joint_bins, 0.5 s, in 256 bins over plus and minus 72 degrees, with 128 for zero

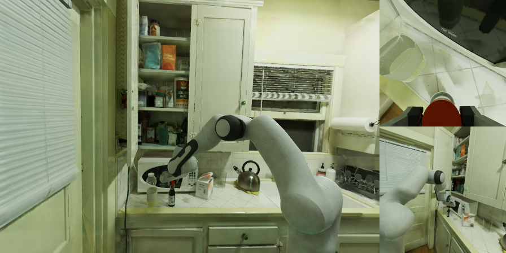R joints 14 40 2 -99 -3 159 46, 704 203 158, 32 10 -94, 28 -96 0, 37. Camera -246 510 600, 91 -40 -6, -40 -92 4

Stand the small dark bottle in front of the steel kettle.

128 128 128 129 128 128 128 74
